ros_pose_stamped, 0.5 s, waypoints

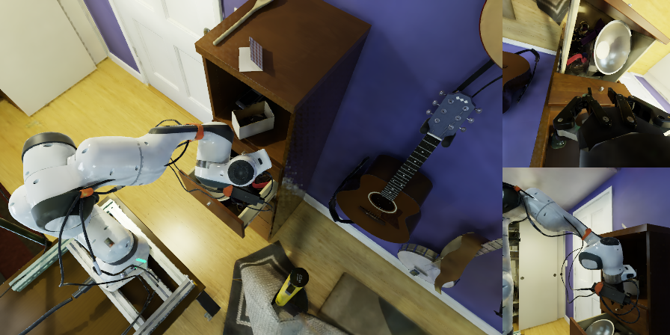R 510 -142 219, 40 33 -86, -42 90 15, 43. Camera 116 -532 1284, 33 31 -89, 68 -73 0
pose: {position: {x: 0.5098, y: -0.1424, z: 0.2186}, orientation: {x: -0.189, y: 0.945, z: 0.127, w: 0.236}}
gripper: {position: 0.0427}

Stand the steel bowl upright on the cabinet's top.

pose: {position: {x: 0.4848, y: -0.1316, z: 0.0912}, orientation: {x: -0.289, y: 0.914, z: 0.091, w: 0.268}}
gripper: {position: 0.0432}
